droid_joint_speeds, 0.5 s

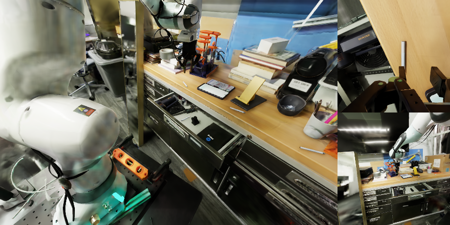R joints 22 26 -15 -96 8 122 131, 664 103 90, 0 2 -100, 79 -61 -1, 35. Camera -12 -297 429, 59 48 -65, 62 -79 -3

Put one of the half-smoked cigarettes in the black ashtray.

[0.00, 0.01, 0.00, 0.01, -0.01, -0.01, 0.02, 0.58]
